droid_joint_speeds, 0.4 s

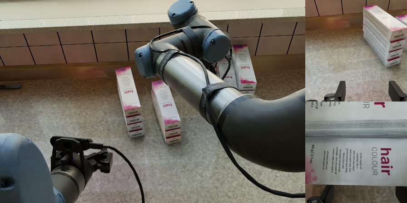R joints -65 -143 -56 -80 71 117, 790 -179 37, -1 -37 -93, -100 1 0, 88. L joints -84 -113 -146 42 79 9, 526 173 104, 82 -13 -56, -16 -99 0, 65. Camera 5 -3 897, 65 2 -76, -2 -100 -4

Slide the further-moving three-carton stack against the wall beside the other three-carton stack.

[0.04, 0.02, 0.00, -0.03, 0.01, 0.04, 0.00, 0.00, 0.00, 0.00, 0.00, 0.00, 0.00, 0.25]
